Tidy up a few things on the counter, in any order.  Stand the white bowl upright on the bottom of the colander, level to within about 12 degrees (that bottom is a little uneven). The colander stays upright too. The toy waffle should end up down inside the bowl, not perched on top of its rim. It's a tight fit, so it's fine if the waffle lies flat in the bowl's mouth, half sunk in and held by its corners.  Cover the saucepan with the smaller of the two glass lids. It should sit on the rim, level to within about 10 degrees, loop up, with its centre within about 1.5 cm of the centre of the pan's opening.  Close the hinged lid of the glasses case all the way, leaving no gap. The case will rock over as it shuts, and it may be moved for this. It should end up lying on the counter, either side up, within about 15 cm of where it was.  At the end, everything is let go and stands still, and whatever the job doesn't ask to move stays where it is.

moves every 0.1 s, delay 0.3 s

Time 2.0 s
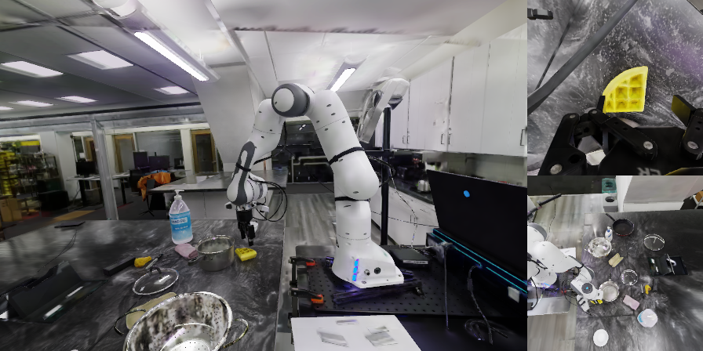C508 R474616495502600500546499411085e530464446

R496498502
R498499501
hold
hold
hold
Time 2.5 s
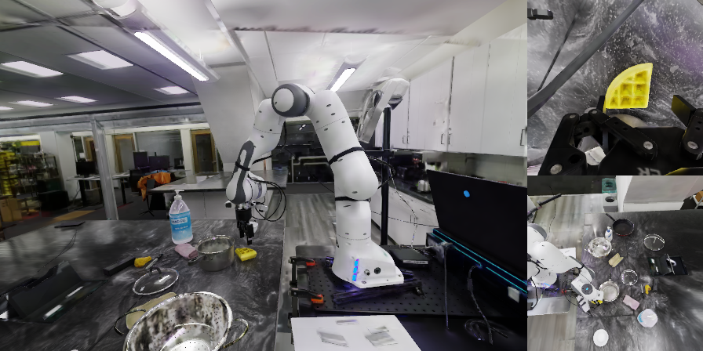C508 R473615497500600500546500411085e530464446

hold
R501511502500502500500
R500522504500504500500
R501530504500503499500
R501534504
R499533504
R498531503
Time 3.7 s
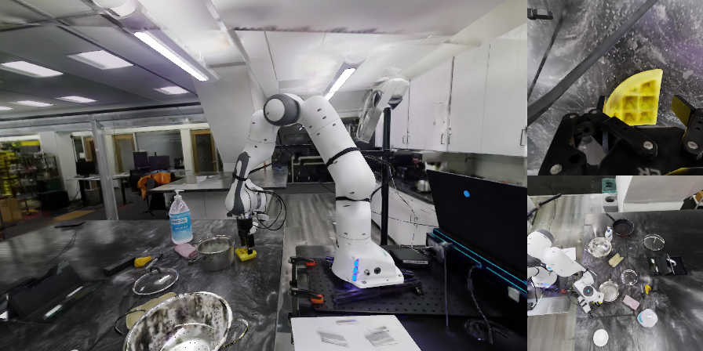C508 R473628497500600499543499410085e522471450

R498503502
R498502502
R498502501
R499502501
R500502501
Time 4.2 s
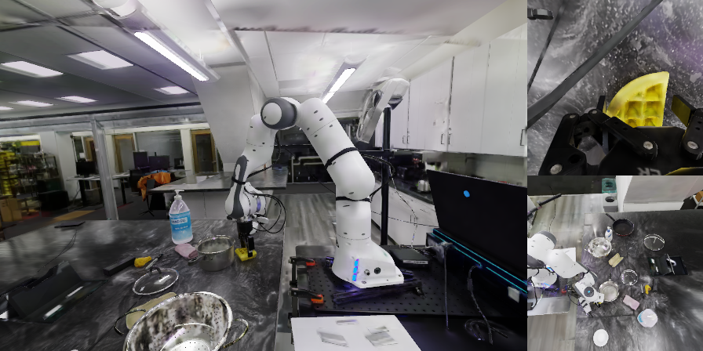C508 R473630497500600500543499410085e520473452

hold
hold
hold
hold
hold
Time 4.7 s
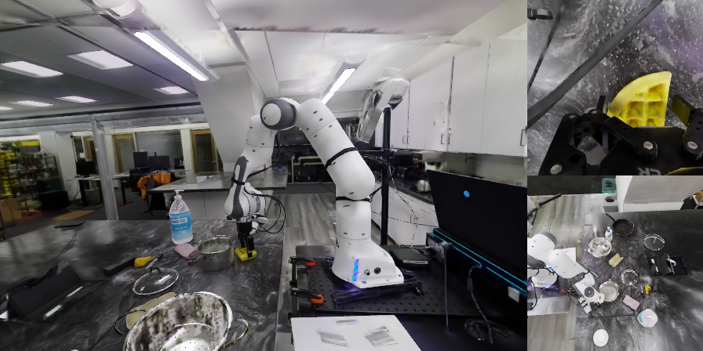C508 R473631497501600500543499410085e520473452

R500500499500500500460
R500500499500500500460
R500500499500500500460
R500500499500500500460
R500500499500500500460
R500500499500500500460
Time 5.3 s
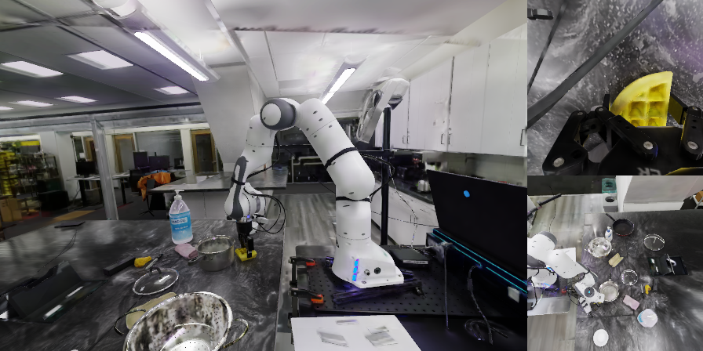C508 R472631498501600500544500410073e520473452

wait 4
R501487500
R501474500
R501450500500506500490
R502427499500511500490
R505411503499517499490
R508404507498522499490
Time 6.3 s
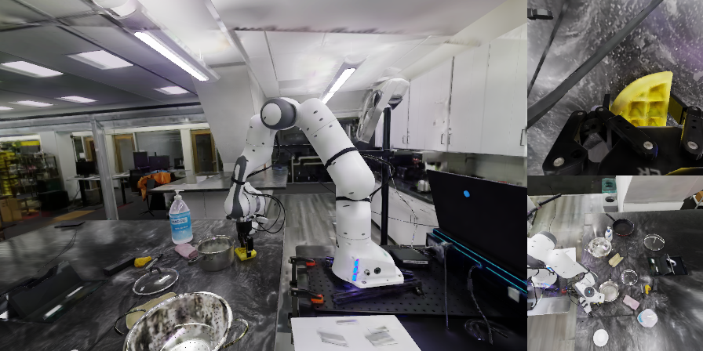C508 R471628499500600501543501410073e523471451

R511426529498526499490
R513451551498528499490
R511482570498529498490
R508505581499530496490
R503519587499530496490
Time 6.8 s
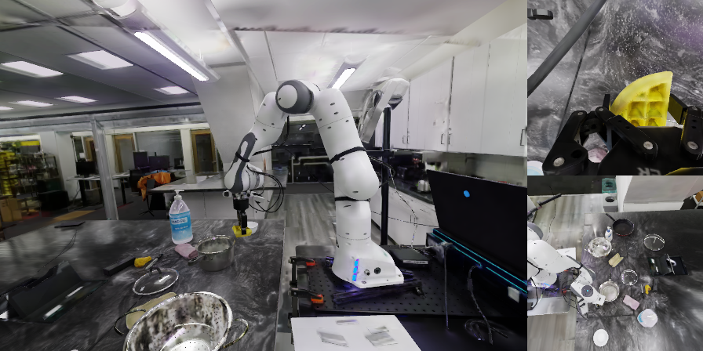C508 R469603506498600501523502403073e534461447

R498527589499530495490
R495529589498528495490
R493528588498526496490
R492524579498522497490
R492520569498519497490
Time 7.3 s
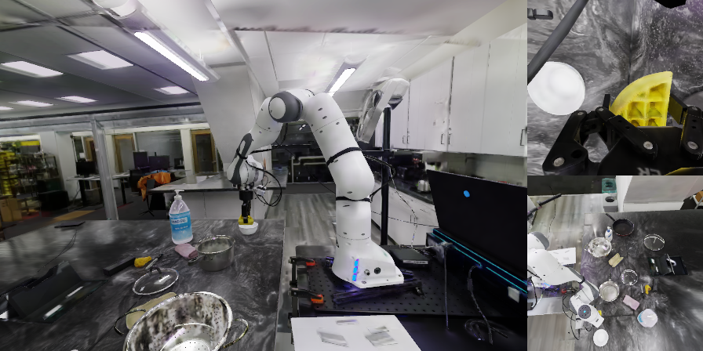C508 R472603538497600501485501401073e528469457

R492515552498514497490
R492510539498511498490
R492505524498508498490
R494501513498505498490
R496498505499504498490
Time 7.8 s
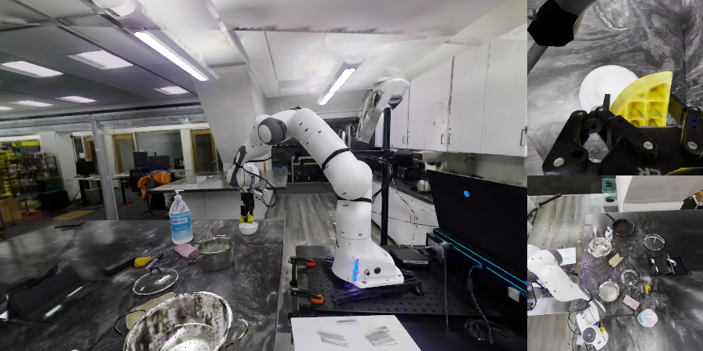C508 R472611562499600501465501406073e520484470

R497497502499503498490
R499496500498503498490
R500496500498503498490
R501497501499503498490
R503498502
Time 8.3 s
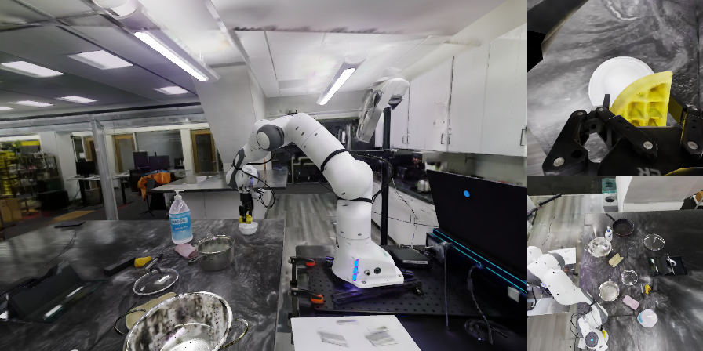C508 R470612565499600501463500407073e519488473

R504500502
R504500502
R503500501
R502500501
hold
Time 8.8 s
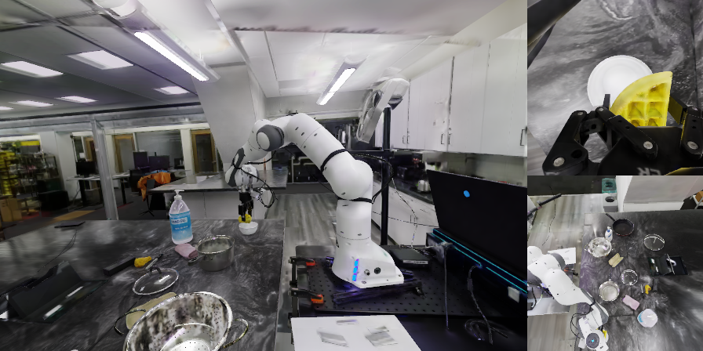C508 R469611565500600500461500408073e518488473

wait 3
R502507505
R503515511
R503522510
R502527509
R499527505
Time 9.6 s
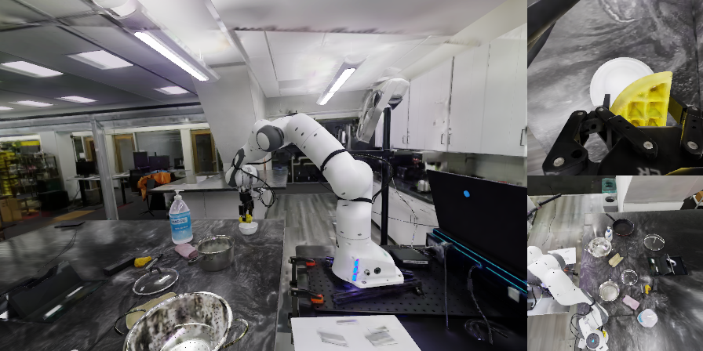C508 R470612566501600500461500408073e518490474

R495525504
R493517504501499504490
R492510504501499504490
R493506503501499504490
R493503503501499504490
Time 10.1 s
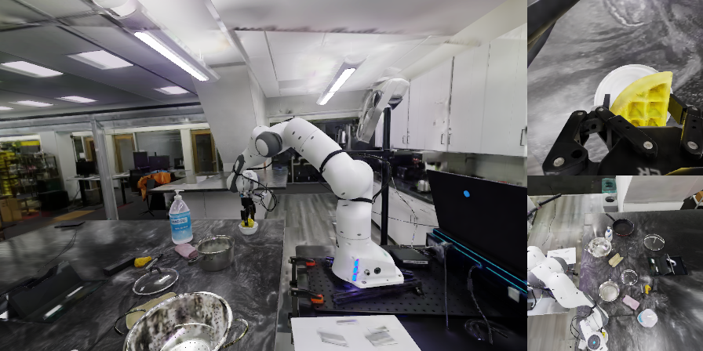C508 R473620567504600499460501408073e517494476

R493502502501499504514
R494502502501499504512
R495502502501499504512
R497501501500499503507
hold
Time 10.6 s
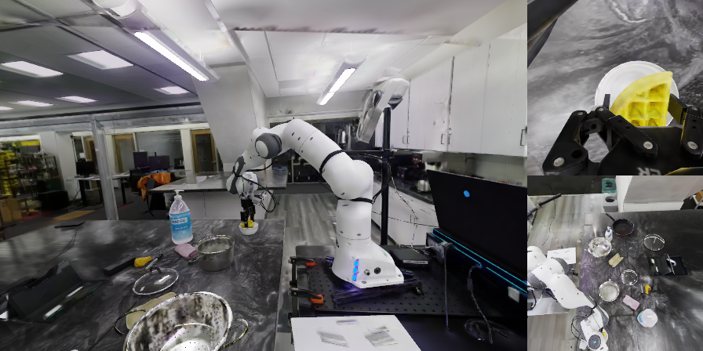C508 R472621568503600500460501408078e517495477

hold
hold
hold
hold
hold
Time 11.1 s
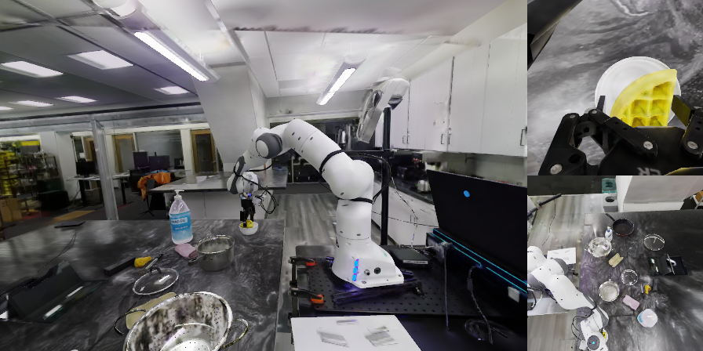C508 R471621568500600500461500408085e517495477

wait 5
R501487499
R501475499
R508463506497506501485
R517454512494511502485
R528459518489521504465
R532467524485529507475
R530480525485531508463
